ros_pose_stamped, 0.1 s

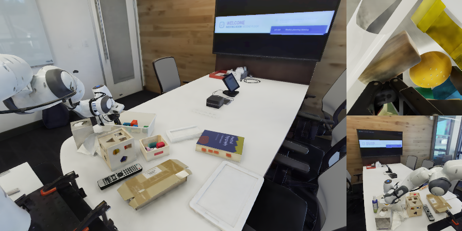R 664 448 17, 28 0 -96, 40 91 11, 68. Camera 79 -489 643, 69 57 -45, 63 -78 -2
pose: {position: {x: 0.6641, y: 0.4483, z: 0.0169}, orientation: {x: 0.208, y: 0.968, z: 0.029, w: 0.138}}
gripper: {position: 0.0681}

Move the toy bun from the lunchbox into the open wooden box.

pose: {position: {x: 0.6657, y: 0.4489, z: 0.0160}, orientation: {x: 0.208, y: 0.967, z: 0.037, w: 0.141}}
gripper: {position: 0.0678}
